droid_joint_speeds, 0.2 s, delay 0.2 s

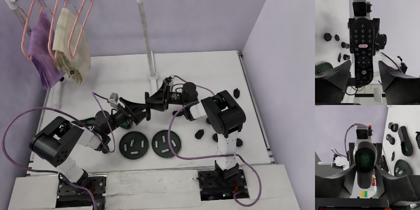R joints 22 114 46 68 -59 90, 316 0 164, 15 99 0, 0 0 -100, 41. L joints -32 97 21 75 20 -90, 281 18 167, 61 -80 0, 0 1 100, 66. Camera -166 -26 967, 50 -1 -86, -5 -100 -1

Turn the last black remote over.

[-0.32, -0.36, -0.41, -0.70, 0.25, -0.08, 0.70, 0.23, -0.42, -0.18, -0.71, 0.23, 0.15, 0.24]
